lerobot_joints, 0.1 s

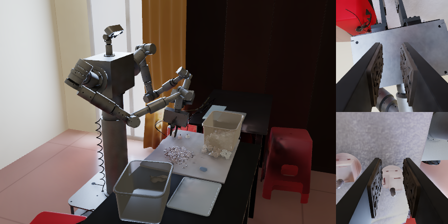R joints 154 -122 -97 -55 19 111 139, 336 67 23, -16 3 -99, -99 -2 16, 21. L joints 74 106 -87 -116 -59 90 -130, 339 132 155, 0 -84 -54, 100 -1 2, 16. Camera 936 -1678 843, -32 88 -34, 94 34 0
{"right_j1.pos": 154.2, "right_j2.pos": -122.1, "right_j3.pos": -96.7, "right_j4.pos": -55.1, "right_j5.pos": 19.3, "right_j6.pos": 110.6, "right_j7.pos": 139.4, "right_grip.pos": 26, "left_j1.pos": 74.3, "left_j2.pos": 106.3, "left_j3.pos": -86.7, "left_j4.pos": -115.6, "left_j5.pos": -59.5, "left_j6.pos": 90.2, "left_j7.pos": -130.1, "left_grip.pos": 21}

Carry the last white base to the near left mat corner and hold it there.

{"right_j1.pos": 154.2, "right_j2.pos": -122.1, "right_j3.pos": -96.7, "right_j4.pos": -55.1, "right_j5.pos": 19.3, "right_j6.pos": 110.6, "right_j7.pos": 139.5, "right_grip.pos": 43, "left_j1.pos": 74.3, "left_j2.pos": 106.3, "left_j3.pos": -86.7, "left_j4.pos": -115.6, "left_j5.pos": -59.5, "left_j6.pos": 90.2, "left_j7.pos": -130.1, "left_grip.pos": 21}
